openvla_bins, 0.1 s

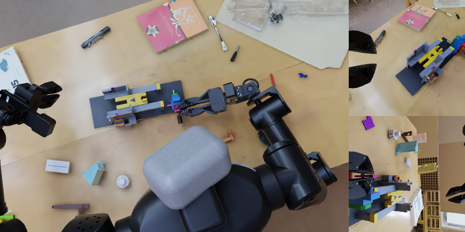R 18 -20 1318, -94 24 23, -21 -96 16, 5. L -360 -73 1165, 34 -22 91, -44 82 36, 18. Camera 1403, 0 -16 -99

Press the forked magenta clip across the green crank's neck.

129 128 128 128 128 128 51 128 128 128 128 128 128 54
